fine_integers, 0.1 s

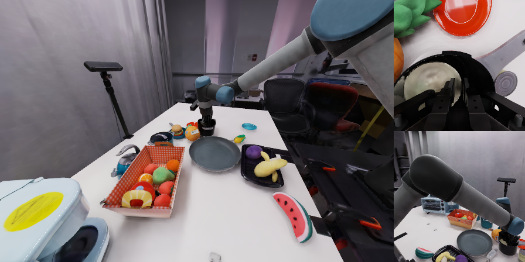R 688 -267 53, -7 -26 -96, -22 -94 27, 13. Camera 532 434 427, 27 -82 -50, -95 -31 0
68755,-26666,5259,28482,-3348,-513,1255

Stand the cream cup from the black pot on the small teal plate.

68756,-26467,6442,28492,-3365,-526,35
